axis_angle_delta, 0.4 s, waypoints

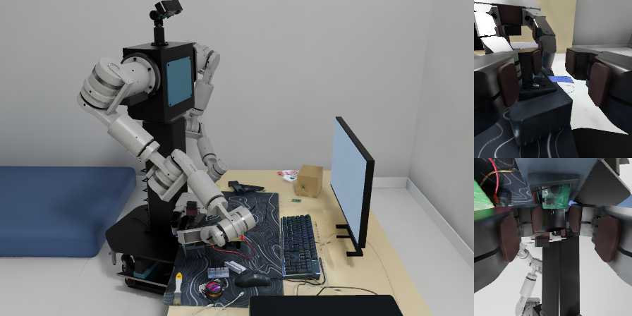R 233 -251 72, -55 70 -45, -80 -60 3, 51. L 197 -256 74, 19 -98 -7, -98 -18 -2, 49. Camera 940 -1678 962, -32 88 -34, 94 34 0

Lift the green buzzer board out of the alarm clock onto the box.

right rotation: -0.99 0.08 -0.08 0.4; gripper: 4.6
left position: -0.1 0.0 0.0; rotation: -0.69 0.55 0.47 0.1; gripper: 4.9
